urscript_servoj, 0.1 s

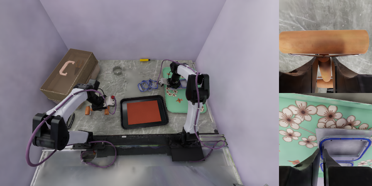R joints 4 125 94 -59 1 -92, 418 -317 29, 0 -2 -100, 99 11 0, 8. L joints -11 77 52 -60 19 76, 214 242 93, 0 -35 -94, -100 -4 1, 23. Camera -120 9 862, 50 -3 -86, -2 -100 2
servoj([0.0728, 2.1858, 1.6428, -1.0243, 0.0235, -1.6080]) # right
rq_move(232) # right
servoj([-0.1906, 1.3433, 0.8999, -1.0551, 0.3367, 1.3317]) # left
rq_move(192) # left

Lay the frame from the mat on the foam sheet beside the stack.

servoj([0.0729, 2.1880, 1.6258, -1.0109, 0.0222, -1.6114]) # right
rq_move(255) # right
rq_move(255) # left
